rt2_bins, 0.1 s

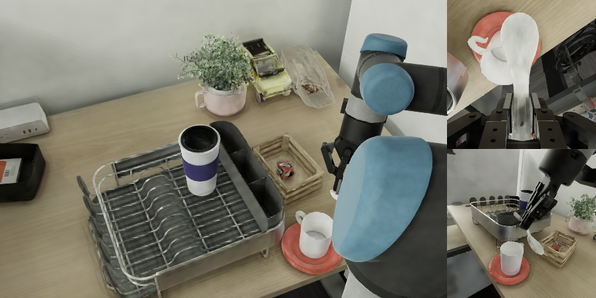R 423 -121 198, -27 27 -92, -67 -74 -2, 15. Camera -48 353 972, 63 -28 -73, -40 -92 0

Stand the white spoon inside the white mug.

0 128 131 129 130 133 125 255
